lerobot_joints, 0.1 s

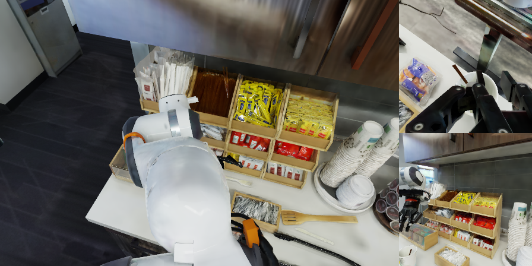R joints 5 14 20 -109 -14 82 -10, 404 122 224, -51 -41 -75, -63 78 0, 28. Camera 128 22 947, 60 22 -77, 35 -94 1
{"j1.pos": 5.0, "j2.pos": 14.0, "j3.pos": 20.0, "j4.pos": -109.1, "j5.pos": -13.7, "j6.pos": 82.2, "j7.pos": -10.0, "grip.pos": 32}

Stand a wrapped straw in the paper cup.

{"j1.pos": 1.5, "j2.pos": 7.9, "j3.pos": 18.1, "j4.pos": -111.7, "j5.pos": -3.9, "j6.pos": 86.7, "j7.pos": -7.5, "grip.pos": 32}
